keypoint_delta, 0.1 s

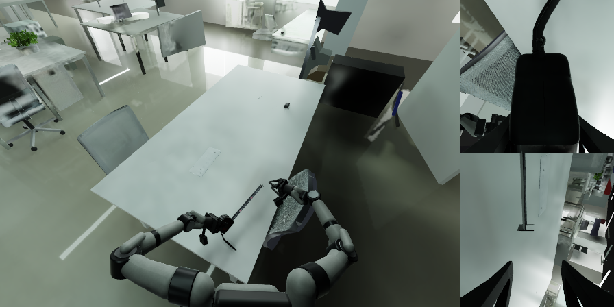R 255 957 635, -70 43 57, -41 -90 18, 44. L -27 1013 432, 71 65 26, -63 43 65, 42. Camera 1185, 1 74 68, 100 -1 0

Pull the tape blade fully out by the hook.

R516477492505503501501495503 L521496517513486485463524541
